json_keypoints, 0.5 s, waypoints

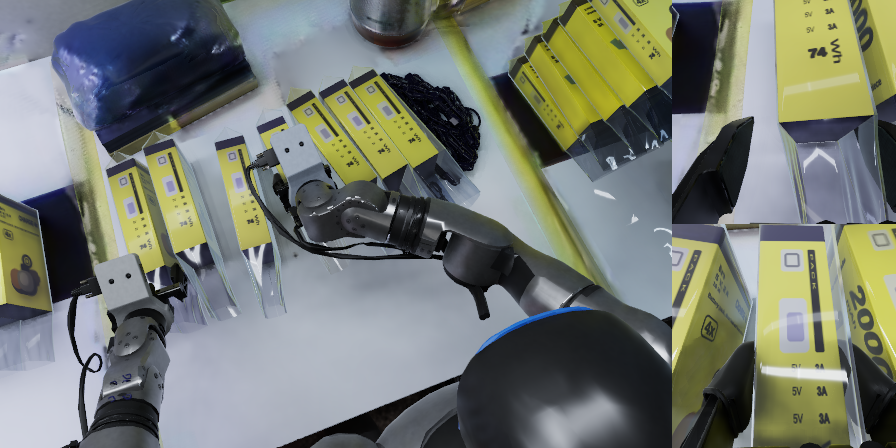R 398 71 86, 74 7 -67, 10 -99 0, 43. L 319 310 78, 75 -2 -66, -2 -100 1, 66. Camera 90 117 762, 29 -11 -95, -35 -94 0
{"right": {"points": [310.2, 62.3, 166.8, 395.2, 102.6, 85.8, 401.6, 39.4, 86.0]}, "left": {"points": [228.9, 312.6, 157.4, 318.3, 267.0, 78.6, 320.0, 353.3, 77.9]}}

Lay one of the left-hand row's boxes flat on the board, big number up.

{"right": {"points": [315.4, 63.1, 163.2, 401.9, 109.6, 84.7, 410.0, 35.1, 85.2]}, "left": {"points": [228.3, 314.2, 158.5, 318.3, 270.0, 79.9, 319.3, 355.6, 79.6]}}
